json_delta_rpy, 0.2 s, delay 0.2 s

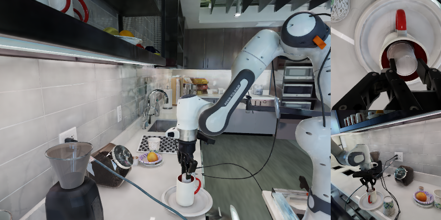R 464 -150 130, 0 -3 -100, -57 82 -3, 36. Camera 396 632 575, 20 -96 -20, -98 -20 0

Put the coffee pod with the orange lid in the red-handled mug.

{"arm": {"position": {"x": 0.4, "y": -0.6, "z": -7.5}, "rotation": {"roll": 0.1, "pitch": -0.1, "yaw": 0.0}, "grip": 0.00}}
